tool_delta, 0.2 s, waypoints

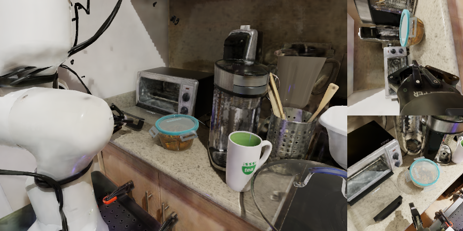R -180 326 715, 88 26 39, -22 97 -14, 0. Camera 410, -1 39 92, 100 1 0

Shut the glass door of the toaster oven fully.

R475487482490477493500
